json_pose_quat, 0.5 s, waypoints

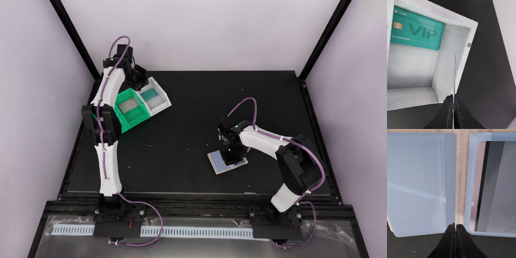R 213 -143 36, -5 6 -100, 38 -92 -7, 0. L 555 243 153, 44 -29 -85, 69 -50 53, 0. Camera -171 -12 956, 51 3 -86, 2 -100 -2
{"right": {"position": [0.213, -0.143, 0.036], "rotation": [0.034, -0.980, -0.197, 0.018], "gripper": 0.000}, "left": {"position": [0.555, 0.243, 0.153], "rotation": [0.239, 0.856, 0.438, 0.132], "gripper": 0.000}}

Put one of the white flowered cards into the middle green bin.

{"right": {"position": [0.205, -0.150, 0.051], "rotation": [0.032, -0.982, -0.188, 0.016]}, "left": {"position": [0.553, 0.252, 0.150], "rotation": [0.226, 0.856, 0.450, 0.115], "gripper": 0.001}}
